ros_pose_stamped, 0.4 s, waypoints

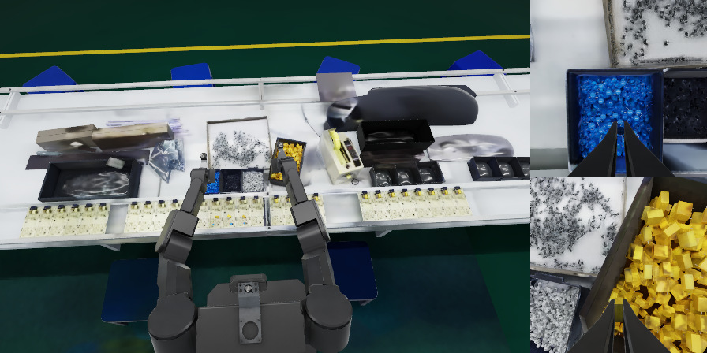R 678 -138 124, 53 18 -83, 16 -98 -11, 8. L 636 208 99, 36 -2 -93, -4 -100 1, 6. Camera 37 -40 1329, 43 -2 -90, -6 -100 0
right_pose: {position: {x: 0.6781, y: -0.1383, z: 0.1245}, orientation: {x: -0.954, y: -0.059, z: -0.282, w: 0.077}}
right_gripper: {position: 0.0076}
left_pose: {position: {x: 0.6361, y: 0.2077, z: 0.0988}, orientation: {x: 0.983, y: -0.018, z: 0.185, w: 0.007}}
left_gripper: {position: 0.0064}

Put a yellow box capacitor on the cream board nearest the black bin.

right_pose: {position: {x: 0.6782, y: -0.1382, z: 0.1245}, orientation: {x: -0.954, y: -0.060, z: -0.283, w: 0.078}}
right_gripper: {position: 0.0000}
left_pose: {position: {x: 0.5327, y: 0.1052, z: 0.1062}, orientation: {x: 0.936, y: -0.236, z: 0.250, w: 0.076}}
left_gripper: {position: 0.0000}
